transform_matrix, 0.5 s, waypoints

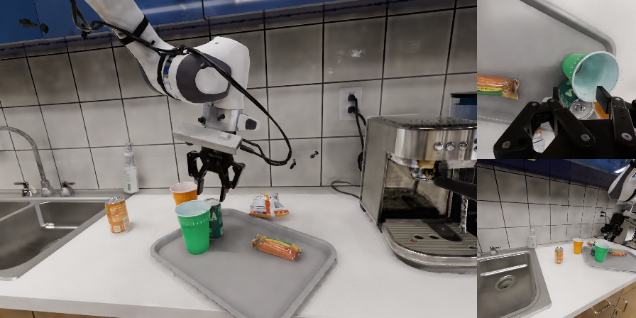R 544 -139 159, 2 24 -97, 9 97 24, 56. Camera 0 -347 395, 94 23 -26, 22 -97 -7
matrix: -0.996 0.088 0.017 0.544 0.089 0.967 0.238 -0.139 0.005 0.238 -0.971 0.159; gripper: 0.056

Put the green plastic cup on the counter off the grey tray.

matrix: -0.994 0.103 0.023 0.534 0.106 0.964 0.243 -0.135 0.002 0.244 -0.970 0.162
